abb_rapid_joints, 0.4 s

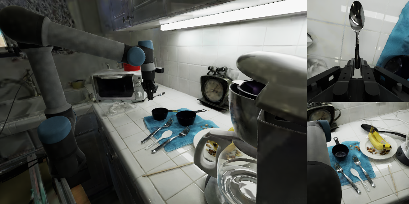R joints -192 -90 110 -111 -90 -19, 487 37 90, 0 0 -100, 13 -99 0, 12. Camera 68 -681 402, 48 79 -39, 83 -55 -8
MoveAbsJ [-191.7,-89.8,110.4,-110.8,-89.9,-19.3], vmax, fine, tool0;
g_MoveTo 12.0;

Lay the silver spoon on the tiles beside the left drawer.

MoveAbsJ [-190.7,-90.0,110.9,-110.9,-89.9,-18.3], vmax, fine, tool0;
g_MoveTo 2.0;
